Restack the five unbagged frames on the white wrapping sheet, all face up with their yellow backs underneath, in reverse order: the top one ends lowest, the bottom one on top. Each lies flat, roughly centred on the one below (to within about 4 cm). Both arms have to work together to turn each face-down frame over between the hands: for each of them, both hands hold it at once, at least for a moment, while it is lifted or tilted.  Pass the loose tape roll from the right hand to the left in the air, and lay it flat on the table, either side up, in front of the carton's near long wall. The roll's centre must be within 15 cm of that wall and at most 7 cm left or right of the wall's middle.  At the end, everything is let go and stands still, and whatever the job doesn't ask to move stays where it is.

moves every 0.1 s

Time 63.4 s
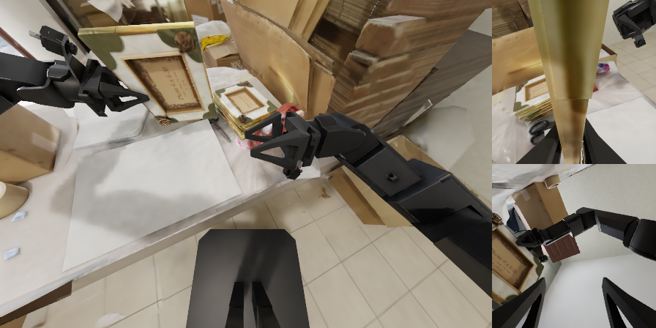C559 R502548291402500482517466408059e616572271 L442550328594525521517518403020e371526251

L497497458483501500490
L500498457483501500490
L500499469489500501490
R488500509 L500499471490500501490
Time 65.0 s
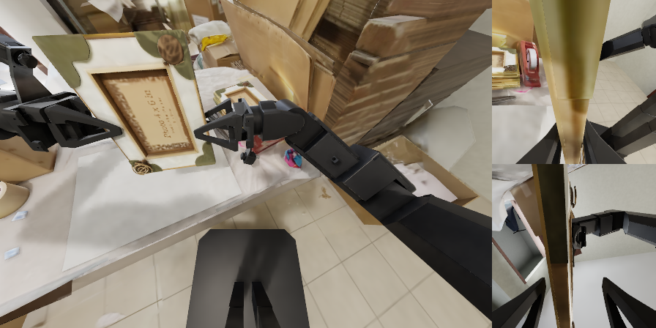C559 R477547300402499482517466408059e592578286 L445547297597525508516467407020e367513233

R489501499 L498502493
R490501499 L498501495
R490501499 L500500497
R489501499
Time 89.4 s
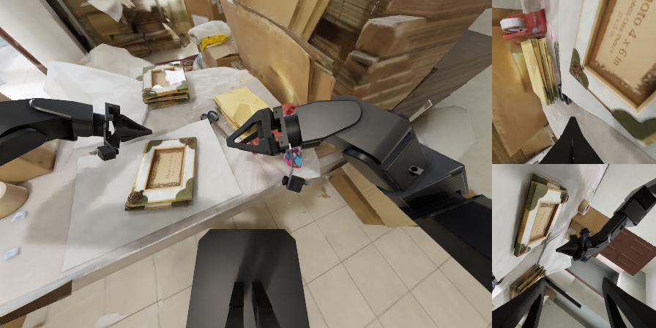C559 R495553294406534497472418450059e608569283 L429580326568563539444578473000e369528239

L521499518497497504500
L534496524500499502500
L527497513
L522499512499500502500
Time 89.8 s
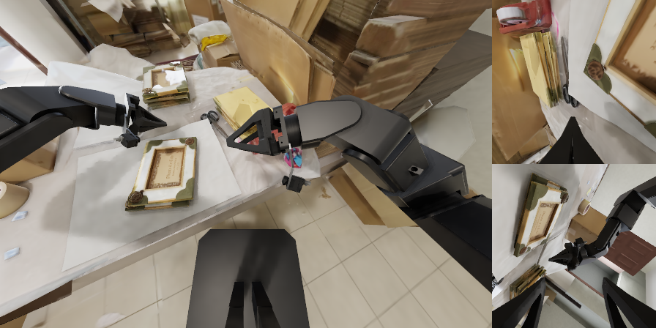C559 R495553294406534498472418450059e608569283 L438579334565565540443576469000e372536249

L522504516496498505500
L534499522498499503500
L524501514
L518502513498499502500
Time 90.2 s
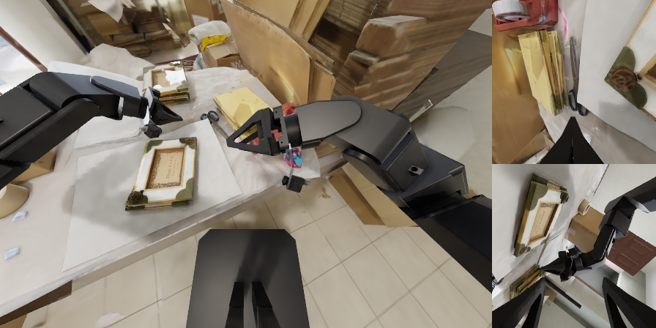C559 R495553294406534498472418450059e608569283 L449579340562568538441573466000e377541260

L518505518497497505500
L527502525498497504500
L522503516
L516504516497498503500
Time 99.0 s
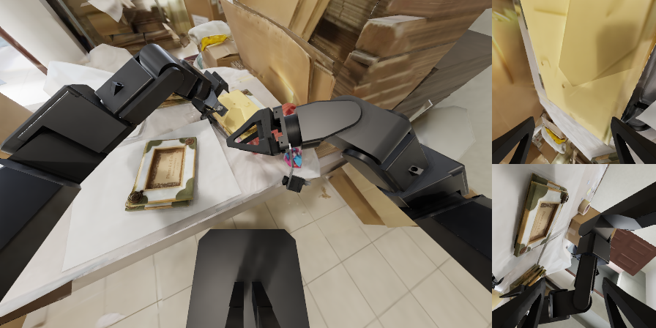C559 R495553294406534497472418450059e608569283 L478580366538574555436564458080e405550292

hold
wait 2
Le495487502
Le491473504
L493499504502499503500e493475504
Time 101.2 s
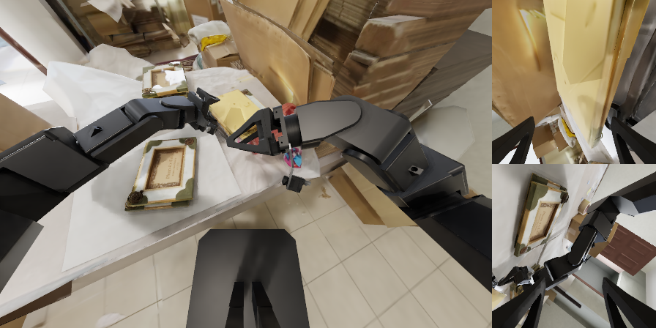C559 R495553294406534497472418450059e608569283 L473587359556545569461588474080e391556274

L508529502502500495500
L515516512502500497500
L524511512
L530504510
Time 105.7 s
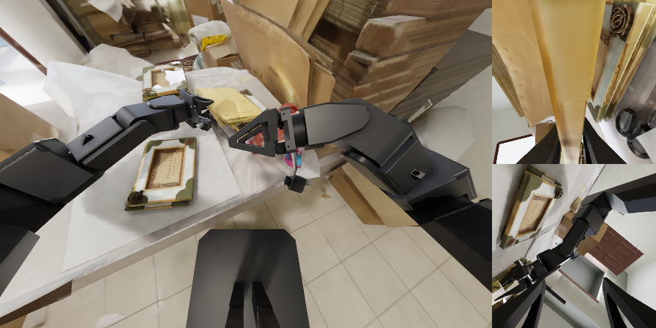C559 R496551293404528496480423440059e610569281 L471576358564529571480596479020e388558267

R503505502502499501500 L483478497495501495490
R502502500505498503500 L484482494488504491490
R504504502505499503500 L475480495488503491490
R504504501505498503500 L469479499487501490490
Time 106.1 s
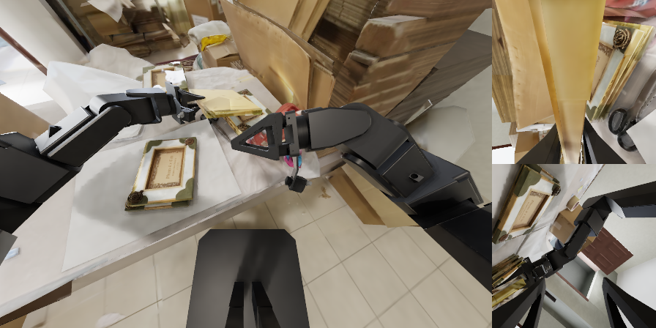C559 R497550292403523495486427433059e612570278 L466570353573532560490592463020e383553264

R504503502506498503500 L470483500486501490490
R504503503506499503500 L469485501485501491490
R504503503505499503500 L468484501485501491490
R504502503505498503500 L468483502486500490490
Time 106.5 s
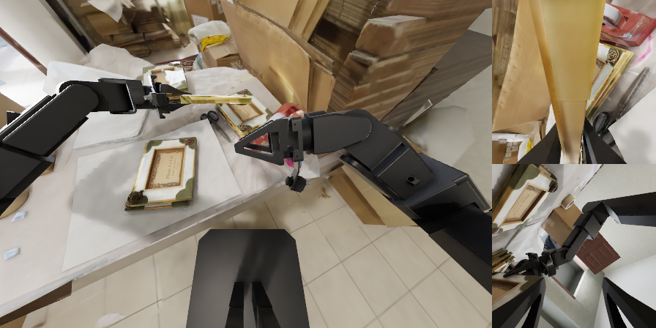C559 R498550291402518492493433426059e614571276 L458565349582533547500582443020e379547261

R504502504506498503500 L468484502485500490490
R504502505506499504500 L468485501485501490490
R505501505506500504500 L469483501485500489490
R505501505506500503500e506497495 L470484499484499490490
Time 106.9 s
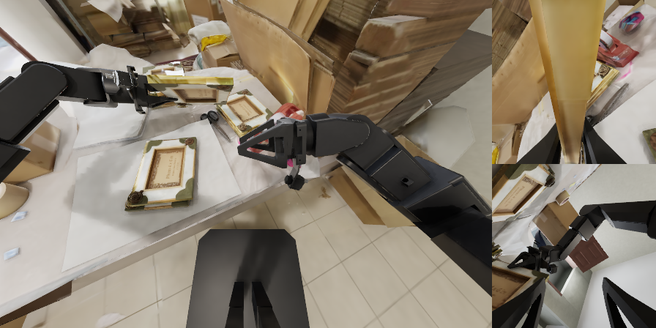C559 R499549291401513490501440420059e615571274 L450561345589530535507566425020e377542259

R505500504507499503500e505497496 L473486495484499491490
R504501504507498503500 L475485492484499491490
R503501504506498504500 L478488487484499492490
R504502504506499504500 L481489485483498493490
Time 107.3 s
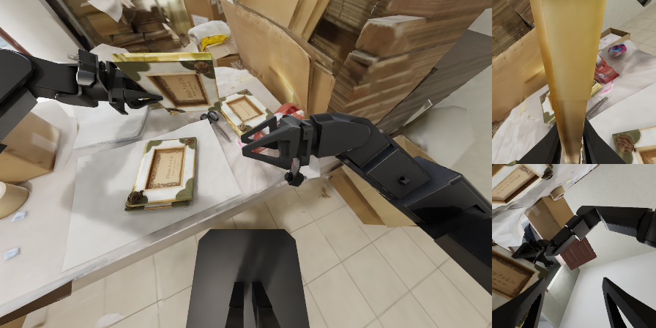C559 R500548290401508486508450414059e616571273 L444556338593525526512545412020e375537256

R504501504506499504500 L485492479482498494490
R504500505506499504500 L488494476482498495490
R504500505506499504500 L491497470481499497490
R504500504506499504500 L495498466481500498490
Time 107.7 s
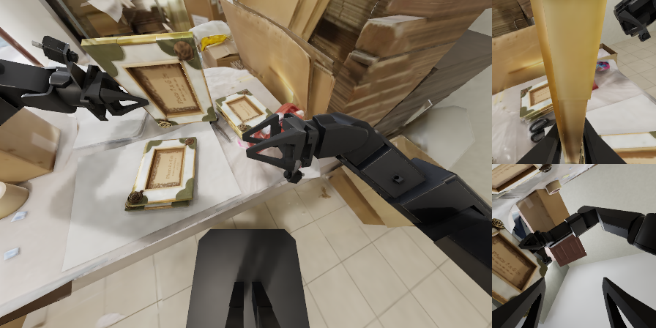C559 R501547290401503483514459410059e616572272 L441553327595524522517519403020e371531250

R503501504504500502500 L499498476489501499490
R502501505503500502500 L501498476490501499490
R503500503505499503500 L504497470485500497490
R503500504504500502500 L502496471488501498490
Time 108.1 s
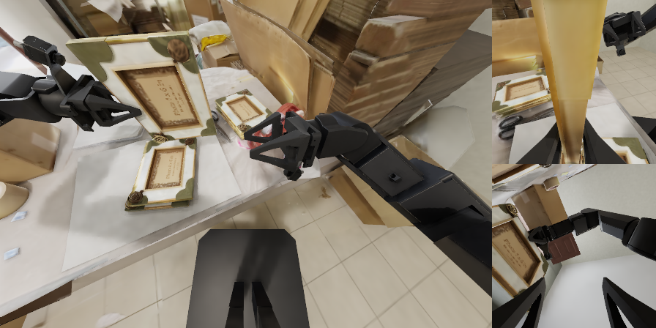C559 R502547290402501481517465408059e615572272 L442552316595525516517502401020e369524244

R489501513 L501498473488500499490
R477501521 L504494471486500497490
R474499521 L502497471488501499490
R474500521 L502496471487500498490
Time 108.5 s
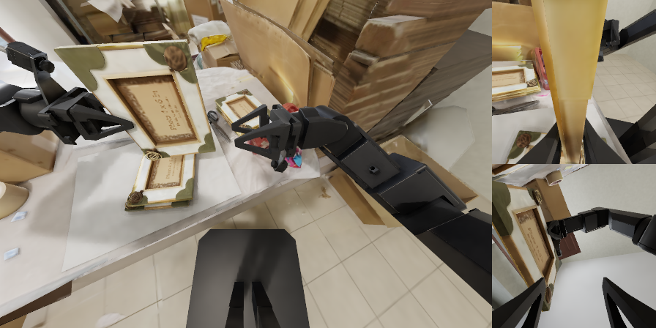C559 R495547296402500482517466408059e608575277 L443551306596525512517483403020e368518238

R472502523 L503495469486499497490
R474501520 L503496470488500498490
R475501510 L502497478490500498490
R475502501 L502499486493500498490
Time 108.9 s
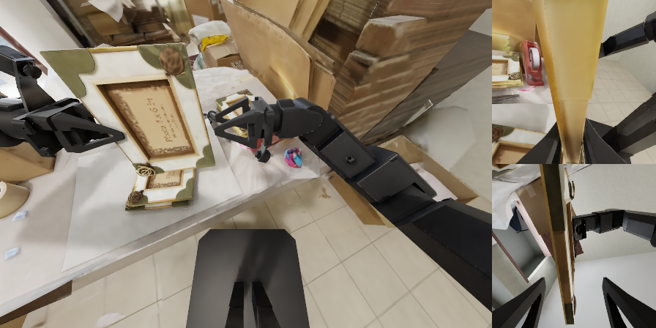C559 R485548302401500483515465407059e599576283 L444549297596525509516470406020e367513233

R476500495 L500499490495500498490
R480498495 L499499494496500498490
R484499498 L499500497497500499490
R486499499
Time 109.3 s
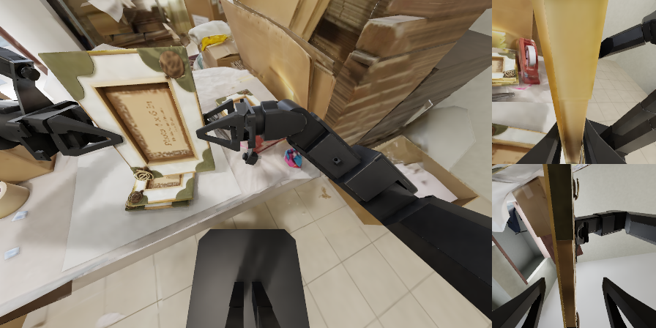C559 R478548300402500483516465408059e593578286 L444549295597525508516468407020e367512232

R488500499
R490500500
R490500499
R490500499
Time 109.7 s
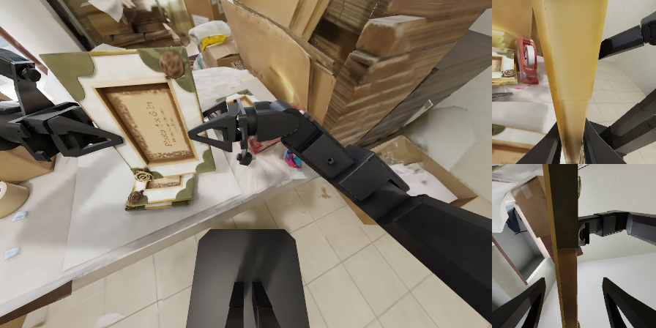C559 R475548300402500483516465408059e590579287 L445549295597524508516467407020e367512232

R490500499
R493500500
R495499500501499500460
R497499501501500500460
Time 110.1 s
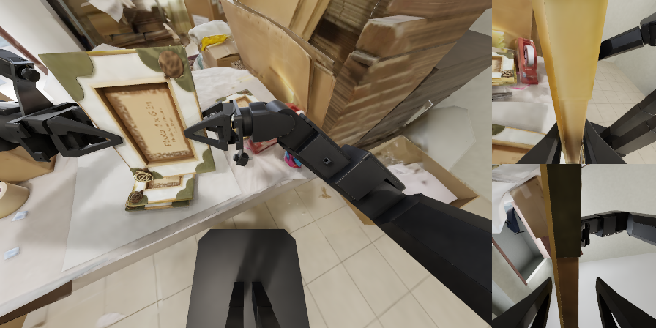C559 R473548299402500482516465408035e588579287 L445549295597524508516466407020e367512232

R497499501501500500462
R498500499501499500483
R498499499501499500488 L499499502
R498499499500500500488
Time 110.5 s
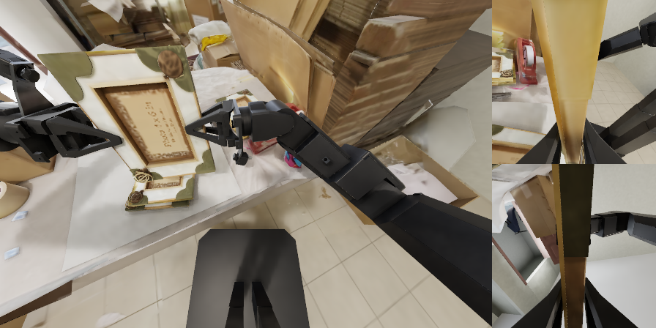C559 R473548300402500483516466408020e588579288 L444549294597523507515466407020e367512232

R498499499500500500489
R499499498
hold
hold
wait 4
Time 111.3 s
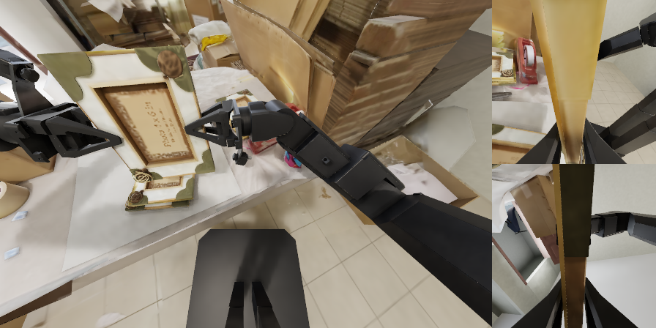C559 R473548300402500483516466407020e588579288 L444549294597524508516466407020e367512231

L500500500500500500540
L500500500500500500540
L500500500500500500532
R502498503 L500500500500500500512
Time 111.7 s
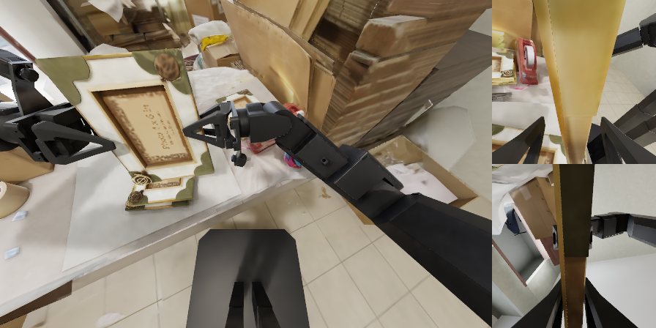C559 R472548299402501482517465408020e587579288 L444549294597523508516466407059e367512231

R502498503
R502498503
R502498502
R502498502
R502499502 L486496499
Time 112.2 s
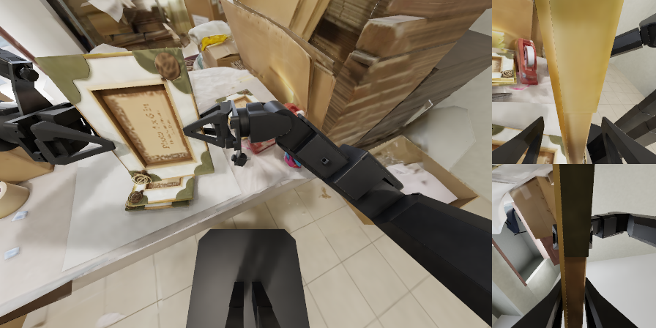C559 R472548299402501482517465408020e587579288 L444549294597523506514466407060e367512231

R501499502 L471492498
L462492504501497501500
R497504502493502497490 L462494508504497505500
R495509504486503493490 L466492509506499506500
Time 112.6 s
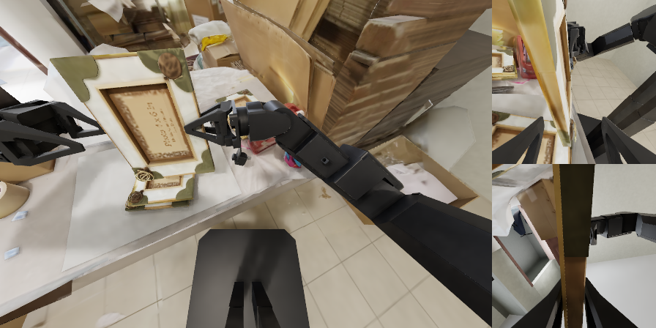C559 R472550302401504486511459409020e587579288 L433547292597525504512468406060e367510229

R493510501484503492490 L475490512510501508500
R491509496485502493490 L481490515513501510500
R489507491484501494490 L488492515515504511500
R489509491484501493490 L490493516515504511500
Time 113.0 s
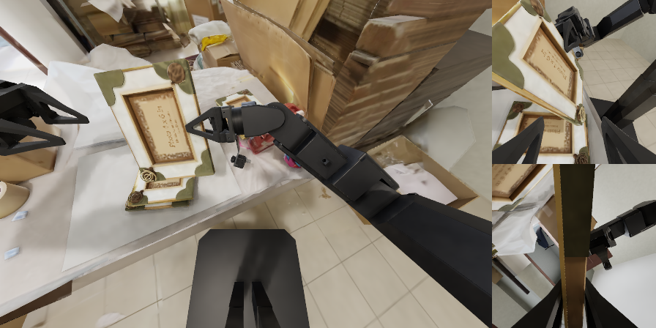C559 R470555306401514493497438422020e585580288 L426545295592540505512485402060e367510228

R489509491484500493490 L495494519515505510500
R488508491484501493490 L498495518514506510500
R486508492485501493490 L499496519514505510500
R485506491485500494490 L499497519514505509500
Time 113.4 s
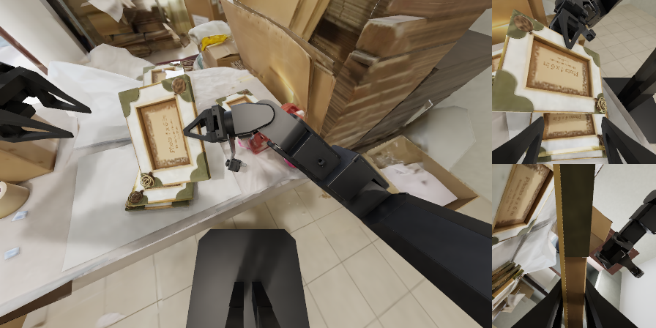C559 R466560307403524495484422440020e580581289 L424546301584554506504505400060e367513232

R484507492484501493490 L500495518514506509500
R484507494485501493490 L500496519515506510500
R483506495486501493490 L501496519515506509500
R482507498485502493490 L501495517514506508500
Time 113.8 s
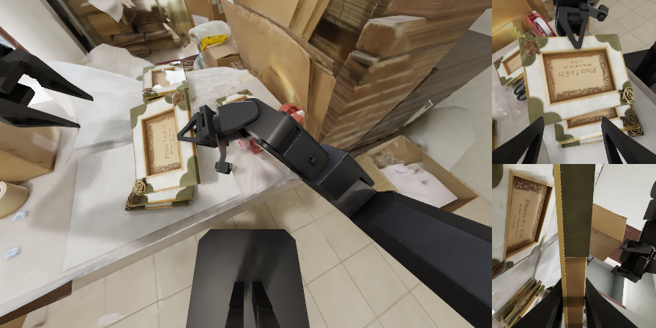C559 R462564306405532494474413457020e573582290 L423546307576564511494523403060e367517236

R482508499484502493490 L501500516512506509500
R482508500484502492490 L503497515513506509500
R482506502485503493490e477491511 L505494513514508510500
R482504503485503494490 L508498512514509510500
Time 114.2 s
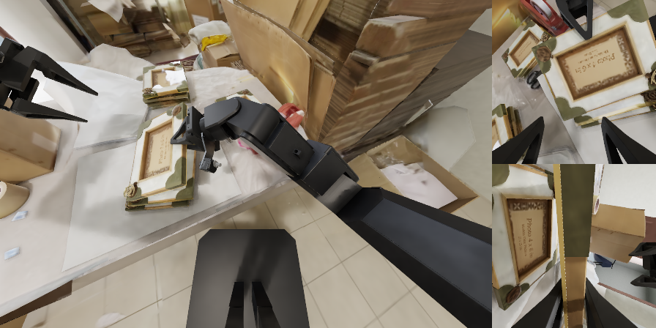C559 R455569307410542490460410484020e563581292 L420548314565574519483538409060e368518240

R486511503489502494490 L510494512514509509500
R488515501491501496490 L508497512514509510500
R494518499495500498490 L507514505509509507460
R496519497497499499490 L506528501507508505460e499496494
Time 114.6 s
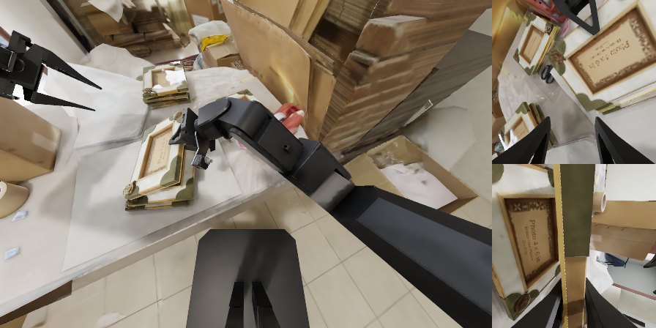C559 R452574309411544489456410492020e560581293 L421550320558577527470552420036e368521242

R498523494 L503538496503507505460e498490490
R500526494498499498540 L504537498501505507475
R503528495499499498540e512503496 L512527508503504505494
R504524496499499498531e512500498 L517519507502504503500
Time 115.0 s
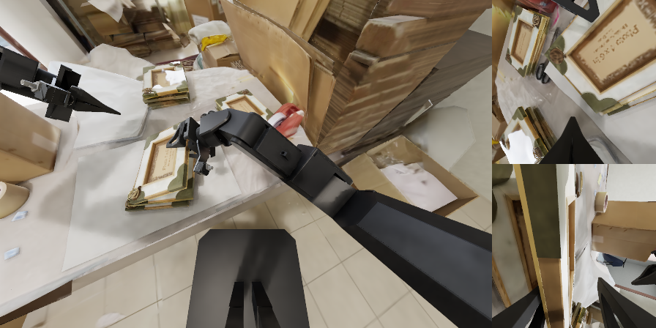C559 R451579308410543489458410492049e561583291 L421560322554579529462553424000e368520242

R505525496498498497511 L526516509501504502500
R502522496 L533510514502505502500
R503526494498499498500 L540509518502506501500
R503522494497499497500 L528504512501504500500e508502523
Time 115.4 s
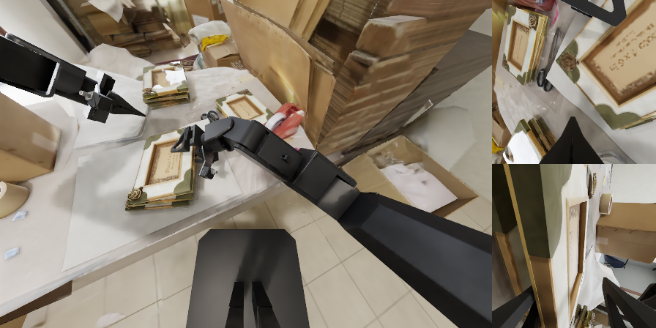C559 R453586308411543487457410493059e564584290 L433566329552581528456554428000e372526253

R509515496498499497500 L524503511501503499500e508498521
R514509498 L521505517502502503500
R520509499 L529508521502502502500
R513506496 L526504515
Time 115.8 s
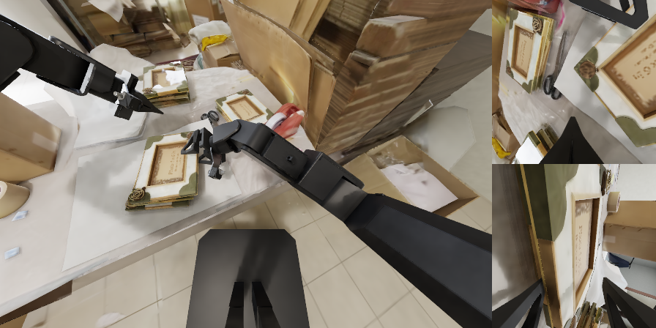C559 R458590310412546488454411493059e569584289 L442568335550581530453555431000e376528262

R512499495 L524503513500502500500
R515494495 L524505518502502502500e514498526
R520492497 L534506523502503501500e519498533
R514495497 L523505512
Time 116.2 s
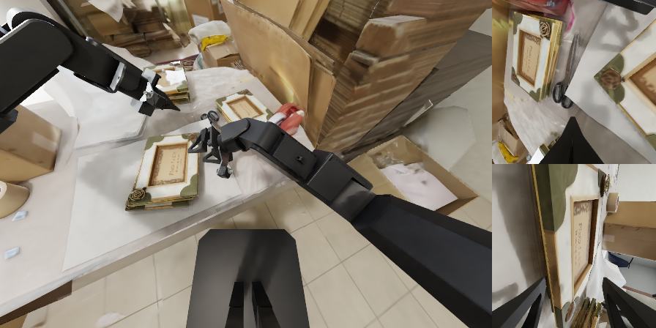C559 R464589311412546488455411493059e573583288 L451571341549582530449555434000e381529272

R509485497 L521505513500502501500
R508473496 L523506519502501502500
R509463497501499502500 L534507523503503502500
R506473499 L524504514501503501500e516497521
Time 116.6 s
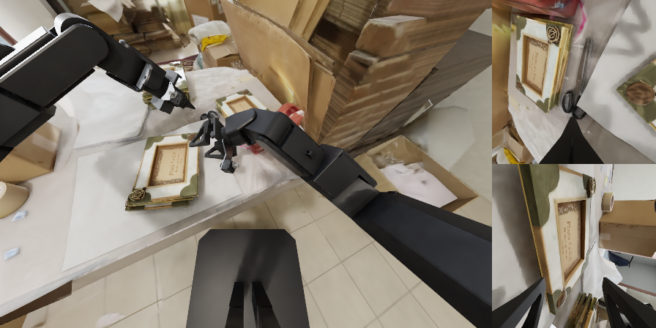C559 R467580310411545488455411494059e575582290 L461573347549582531446556437000e387531280

R514481497500503502500e513495500 L519504515501501501500e515494519
R523485496496507501500e518500493 L521506520502501502500
R530479498498508502500 L529511523502502503500
R516483495499504503500 L523507514
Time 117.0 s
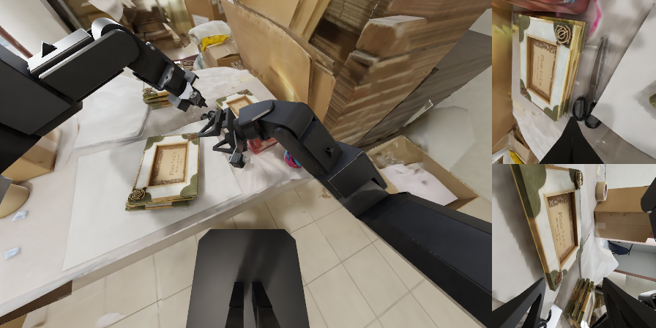C559 R475573312410543496457410501059e580582288 L469576353548582531444556439000e394531288

R517489491498505503500 L520507515501501501500
R525489492495508503500 L519509522502500502500
R532484492496510504500 L524514525502501503500
R532482493496510504500 L532514524502503502500
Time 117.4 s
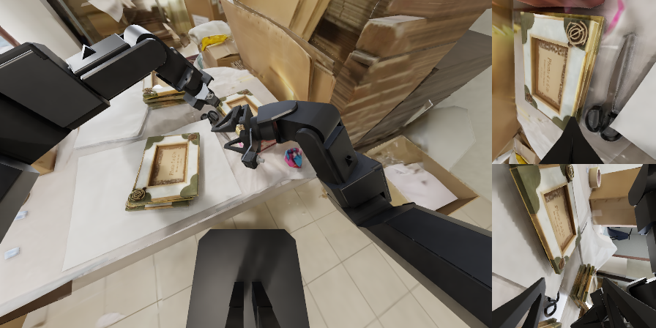C559 R485568311409540506461409512059e584586282 L477580361546582534441557442000e402532295

R530481492496510505500 L527515524502502503500
R528483494497510504500 L520516524502501503500
R517488493498505503500e507504489 L513511516
R513489493499503503500e508501492 L511509513
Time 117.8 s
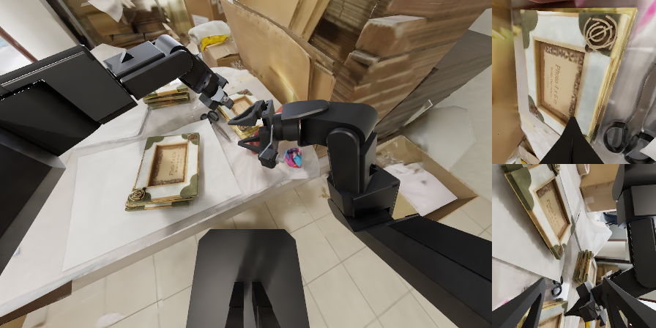C559 R494562310408536516467408521059e585590276 L485586368546582534439557445000e411533302

R516493496499504501500 L511507514501500502500
R516492498499505502500 L512507514
R511495494498503501500 L511505511501501502500
R508496494498502501500 L506504510
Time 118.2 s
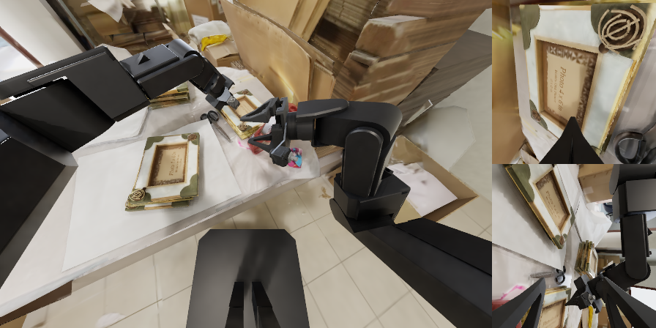C559 R501560312409536522470408525059e586591273 L489589372545582534438556446000e416533304

R504494494499501502500e503501496 L505503509
R503496493499501502500e505500496 L506502508
R506499497 L507502508502500502500
R508499497499502500500 L506502508
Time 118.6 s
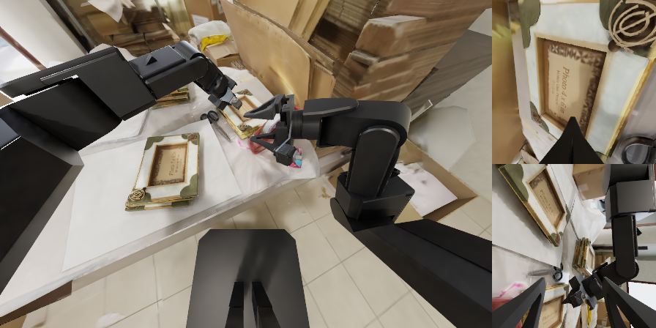C559 R503558311409534525473408527059e587591273 L491590374544583535438556446000e419534306

R506499495 L506502506
R502498494 L503501505
R499501494 L502499504
R498501494 L501499503
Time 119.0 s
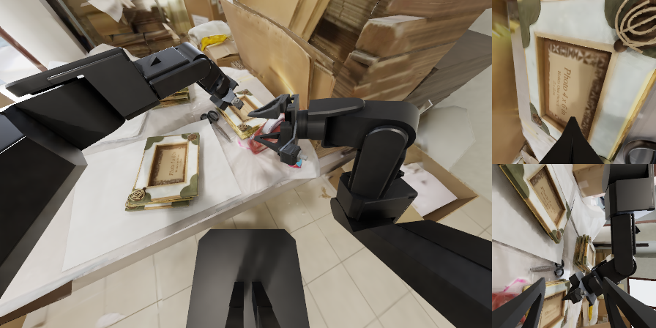C559 R505558311410534527473408528059e587592272 L492591375544583535438556446000e420534306

R498502494 L502499503
R498501494 L502498502
R498501494 L502498502
R499501496 L502498502
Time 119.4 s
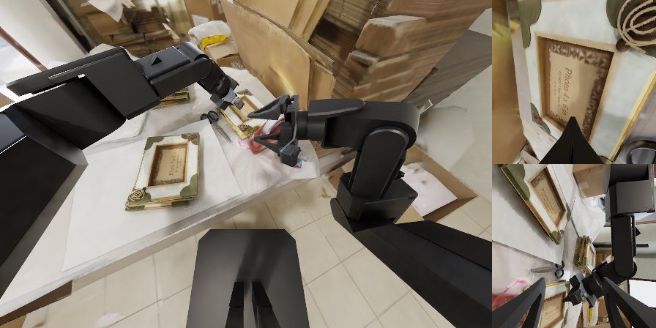C559 R505558311410534526473408528059e587592272 L492591375544583535437556446000e421534307

R499501497
R499501498
R499499499
hold
L512500509502501500500
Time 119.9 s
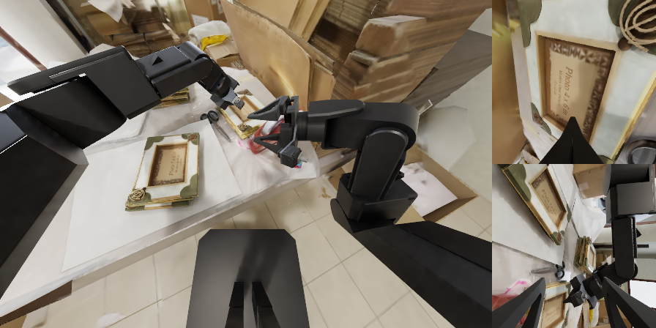C559 R504558310410534526473408528059e587592272 L492591376543583536437556447000e423533307

L524501518503501500500
L528502517502500501500
L527503518502500501500
L524504521503499501500
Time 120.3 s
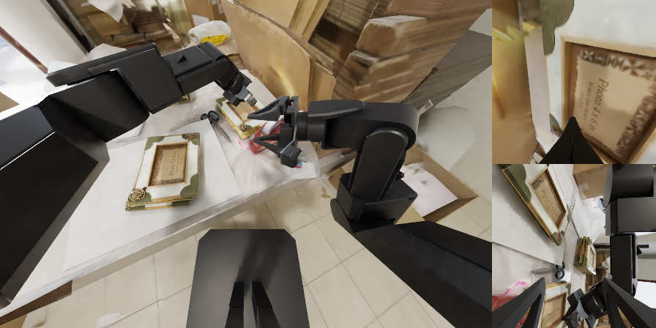C559 R504558310410534525473408528059e587592272 L504592384544581539436558451000e434532312

L519505520502498501500
L523504518502499500500
L523504522503499501500
L521504519
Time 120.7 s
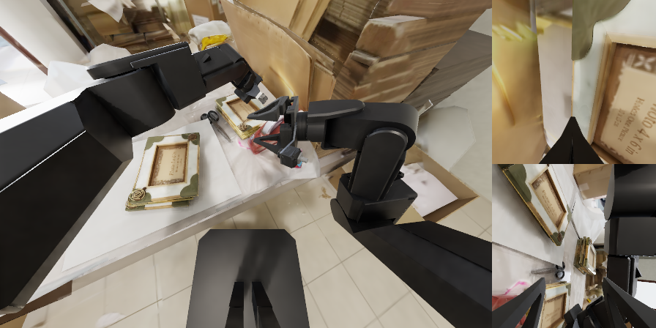C559 R504558310410534525473408528059e587592272 L514593391544579542435560454000e449531314

L519508517502498501500
L516513519503498501500
L507524512
L501531505499497501500
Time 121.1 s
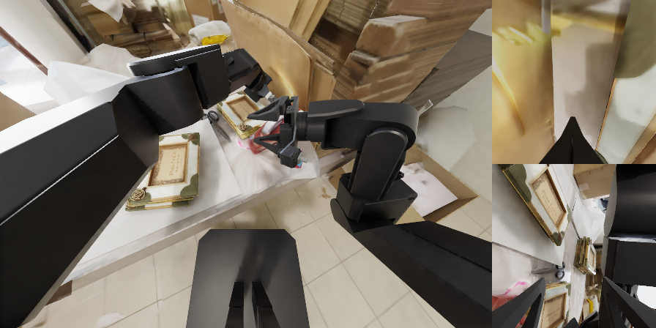C559 R504558310410534525473408528059e587592272 L523595398544577546435563457000e463531315

L486525497498498501500
L477521489497498501500
L479509485
L475504486
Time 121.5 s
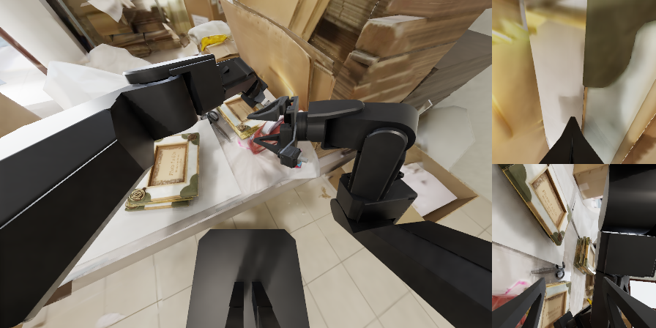C559 R504558310410534525473408528059e587592272 L517600395541578547434561456000e458534315

L479505484
L481507482497500498500
L489491486497500498500
L494477492498500498500
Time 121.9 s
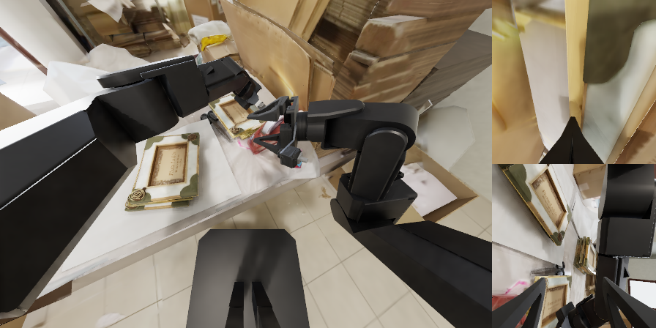C559 R504558310410534525473408528059e587592272 L512599391541580545434559455000e447535314

L487472490
L477472486
L476482488
L476489485501499498540
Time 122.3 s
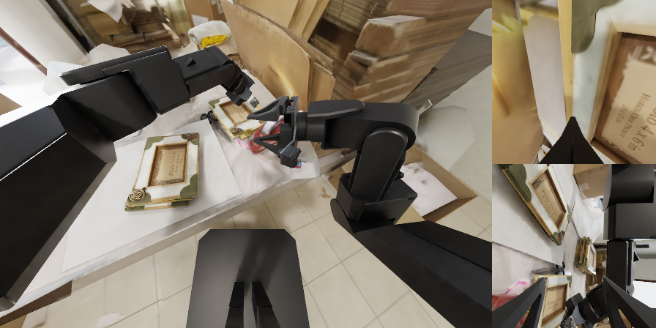C559 R504558310410534525473408528059e587592272 L503592387539579546434560454004e435533312

L478488478502499498540
L479488475502501497540
L471494475502500498540
L473494474502499498540
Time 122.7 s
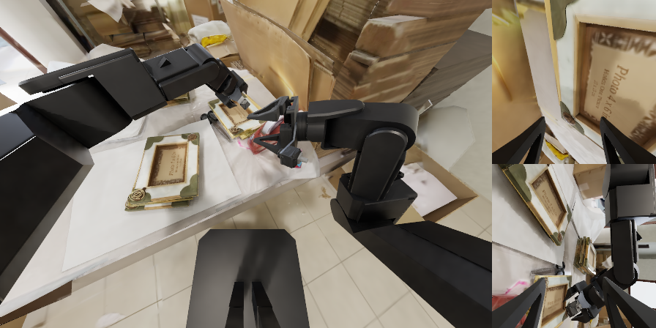C559 R504558310410534525473408528059e587592272 L494588380538577551435562456065e423534307

L477492474502500498540
L487494482501500498526
L490496485500500498512
L490496485
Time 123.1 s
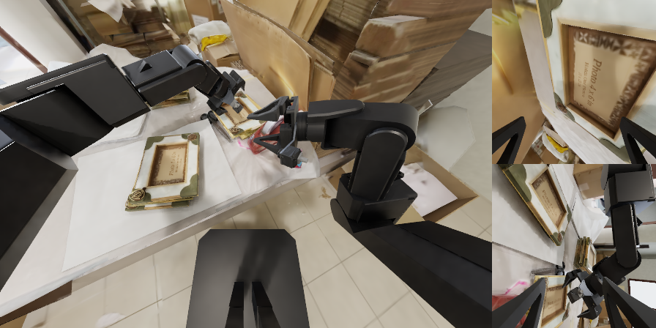C559 R504558310410534525473408528059e587592272 L489586375538575553435563458099e414535303

L484496485500499498500
L484497488
L489499488500500498500
L493498489
